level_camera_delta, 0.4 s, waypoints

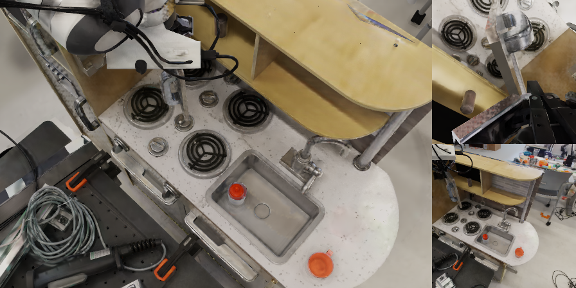R -100 665 489, -2 97 24, -100 -1 -4, 1. Camera 1062, 0 91 40, 100 0 0

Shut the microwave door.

R556509531507543496501
